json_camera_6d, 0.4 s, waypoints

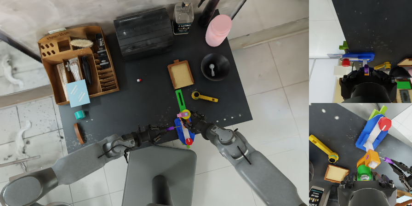R 141 56 1026, -42 -31 85, -72 69 -10, 41. L 65 127 1064, 81 -17 56, -26 -96 10, 14. Camera 1150, 1 -12 -99
{"right": {"position": [0.141, 0.056, 1.026], "rotation": [0.554, 0.656, 0.513, -0.720, 0.687, -0.101], "gripper": 0.041}, "left": {"position": [0.065, 0.127, 1.064], "rotation": [-0.518, 0.225, 0.825, -0.265, -0.960, 0.095], "gripper": 0.014}}

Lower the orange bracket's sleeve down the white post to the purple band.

{"right": {"position": [0.141, 0.057, 1.035], "rotation": [0.555, 0.656, 0.512, -0.719, 0.687, -0.100], "gripper": 0.027}, "left": {"position": [0.065, 0.127, 1.064], "rotation": [-0.519, 0.225, 0.825, -0.265, -0.959, 0.095], "gripper": 0.000}}
